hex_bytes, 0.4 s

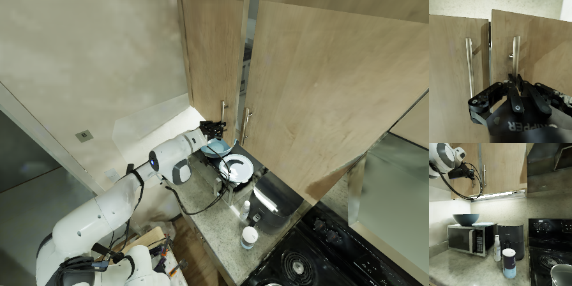R 34 490 586, 70 11 71, -71 1 70, 13. Camera 1208, 0 72 69, 100 0 0

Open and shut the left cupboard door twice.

82B91E5D58F17FC812FF5
